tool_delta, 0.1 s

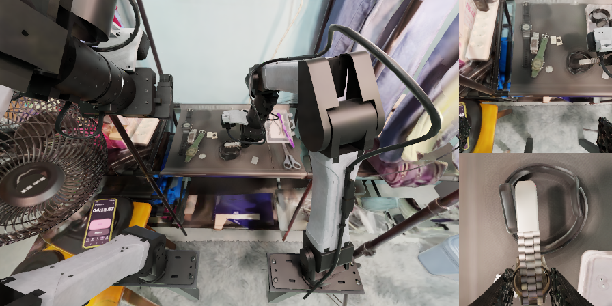R 40 509 455, -29 96 -3, -1 2 100, 28. L -158 236 303, 3 78 63, 100 0 -4, 94. Camera 573, -1 78 63, 100 2 0

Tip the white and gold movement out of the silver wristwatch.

R507493478499506501493 L500500500500500500500
